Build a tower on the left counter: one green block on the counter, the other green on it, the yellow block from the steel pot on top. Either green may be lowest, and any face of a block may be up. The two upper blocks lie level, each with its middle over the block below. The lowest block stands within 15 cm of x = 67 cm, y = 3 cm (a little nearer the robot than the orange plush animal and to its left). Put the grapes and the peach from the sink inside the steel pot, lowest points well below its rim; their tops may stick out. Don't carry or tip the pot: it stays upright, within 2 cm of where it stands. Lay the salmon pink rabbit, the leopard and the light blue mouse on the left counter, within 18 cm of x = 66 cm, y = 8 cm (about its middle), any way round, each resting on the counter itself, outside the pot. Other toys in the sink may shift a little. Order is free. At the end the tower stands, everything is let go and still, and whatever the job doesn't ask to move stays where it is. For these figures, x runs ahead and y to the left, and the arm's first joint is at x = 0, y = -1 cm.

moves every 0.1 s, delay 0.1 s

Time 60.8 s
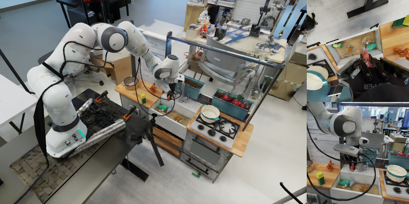C545 R527725478501600501438500578023e446587434

R457488503499495499490
R460493506500496498490
R461495510500496498490
R458495515501495498490
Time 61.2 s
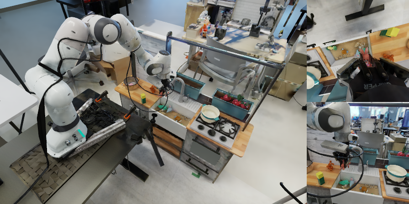C545 R515721482500600500434499575023e440580436

R465494513501497498490
R465493516501497498490
R465493519501497498490
R462493523501497498490
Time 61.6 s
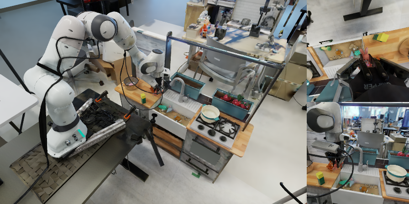C545 R503722488500600501429499570023e435577438

R468493519501498498490
R468494521501498497490
R468494523501498497490
R466495526501497497490
